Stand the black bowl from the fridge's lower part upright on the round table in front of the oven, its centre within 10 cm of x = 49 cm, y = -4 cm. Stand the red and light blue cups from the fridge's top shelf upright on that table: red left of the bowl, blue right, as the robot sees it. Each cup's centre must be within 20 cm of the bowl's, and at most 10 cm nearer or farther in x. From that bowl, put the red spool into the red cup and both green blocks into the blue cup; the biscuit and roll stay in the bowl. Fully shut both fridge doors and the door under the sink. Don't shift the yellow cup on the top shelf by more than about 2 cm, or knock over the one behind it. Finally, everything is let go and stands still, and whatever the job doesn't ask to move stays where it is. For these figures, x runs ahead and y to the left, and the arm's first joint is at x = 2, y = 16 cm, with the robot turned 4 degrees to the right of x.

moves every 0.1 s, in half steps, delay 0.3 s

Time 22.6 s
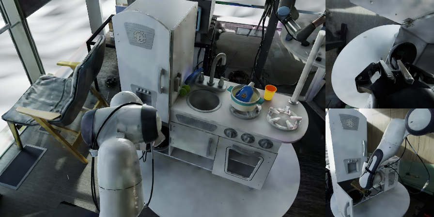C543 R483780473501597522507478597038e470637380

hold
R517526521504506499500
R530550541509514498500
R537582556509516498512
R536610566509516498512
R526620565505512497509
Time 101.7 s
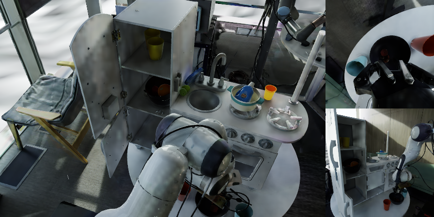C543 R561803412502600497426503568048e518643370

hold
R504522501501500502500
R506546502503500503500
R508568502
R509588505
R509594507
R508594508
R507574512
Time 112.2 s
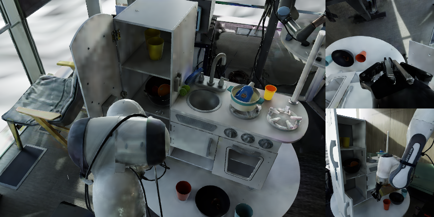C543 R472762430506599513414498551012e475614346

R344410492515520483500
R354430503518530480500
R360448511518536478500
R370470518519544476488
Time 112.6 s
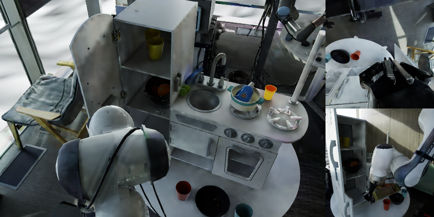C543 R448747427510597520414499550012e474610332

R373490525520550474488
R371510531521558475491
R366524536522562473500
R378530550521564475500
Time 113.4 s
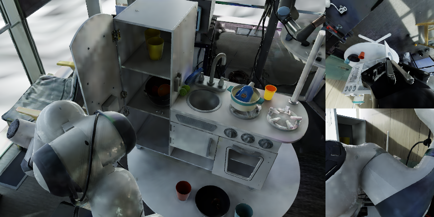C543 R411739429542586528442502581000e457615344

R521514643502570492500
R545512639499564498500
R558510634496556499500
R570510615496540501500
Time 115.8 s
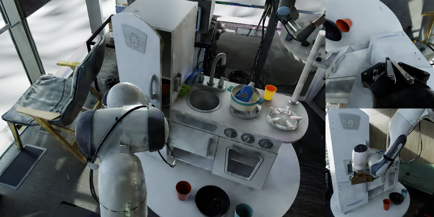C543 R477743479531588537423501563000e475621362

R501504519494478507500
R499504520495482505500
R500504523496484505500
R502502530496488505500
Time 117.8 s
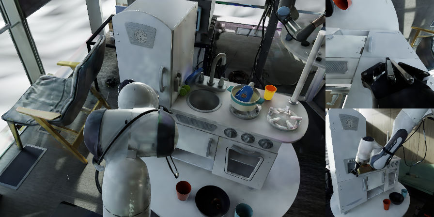C543 R481731486518588544407500538000e480619358

R509494529
R507498527
R504500522
R505500520
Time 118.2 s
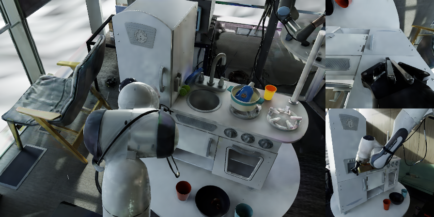C543 R483730487519587545408500539000e480619358

R505500520
R505500520
R505500520
R505498520
R505498520
R493490494498504501525
R482482468498504501525
R464468428498504501540
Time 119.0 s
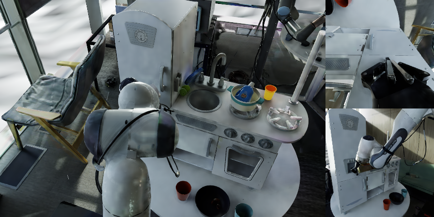C543 R483730487519587545408500539000e480619358

R448456386496504501540
R443450368495504503540
R446448363495506503540
R468460392496508501540
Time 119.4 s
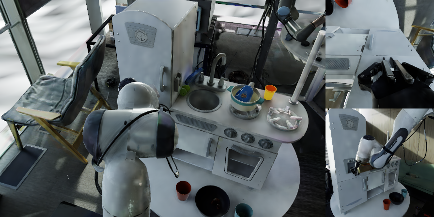C543 R481729485519587545408500538026e479618356

R484474421496508501538
R495486449498508501529
R497496466497508503520
R496498476497506503511
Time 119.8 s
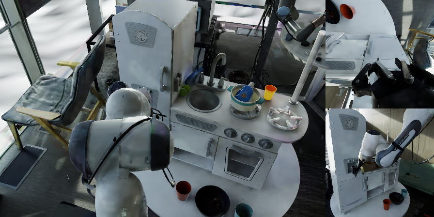C543 R474723472518588545407500537063e477613344

R495498480497506503500
R497494482
R495492486
R496494491
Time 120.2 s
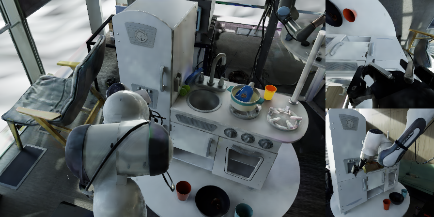C543 R474723469518588544408500538088e476612340

R499496496
hold
hold
R501504502
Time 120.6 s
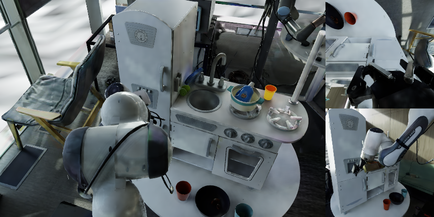C543 R473722467518588543408500540088e476611338

R501502504
R501502504
R501502504
R501502504
R501502504
R501502504
R501502504
R501502504
R501502504
R501502504
R501502504
R501502504
R499500504
R499500504
R499498504
hold
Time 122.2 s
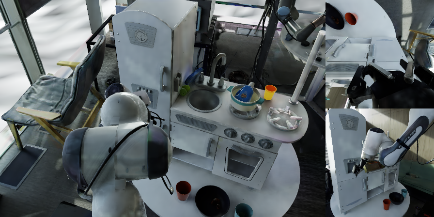C543 R474722466519588543408500540088e476611338

hold
hold
hold
hold
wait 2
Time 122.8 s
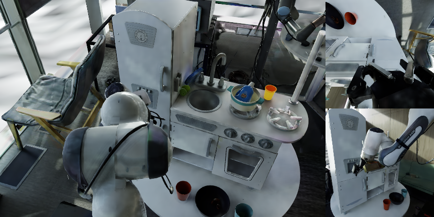C543 R474722467519588543408500540088e476611338

hold
hold
hold
hold
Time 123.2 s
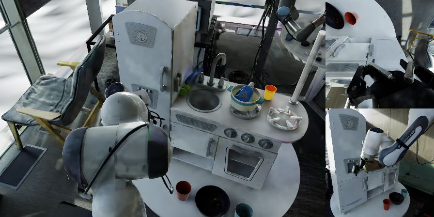C543 R474722467519588543408500540088e476611338

hold
hold
hold
hold
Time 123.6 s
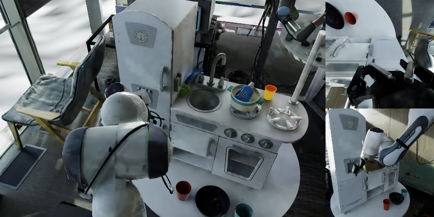C543 R474722467519588543408500540088e476611338

done
